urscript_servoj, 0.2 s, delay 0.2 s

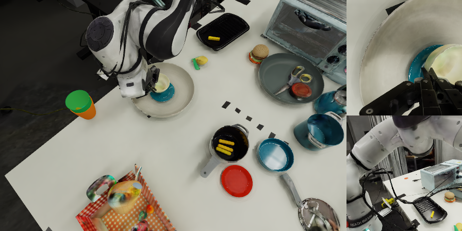R joints -19 61 -50 -88 55 104 -85, 374 -493 51, 0 33 -94, 1 94 33, 5. Camera 699 -755 654, -29 34 -89, 76 65 0
servoj([-0.3304, 1.0586, -0.8669, -1.5313, 0.9666, 1.8199, -1.4783])
rq_move(241)

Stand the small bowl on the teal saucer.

servoj([-0.3382, 1.0769, -0.8567, -1.4998, 0.9773, 1.8237, -1.4547])
rq_move(254)
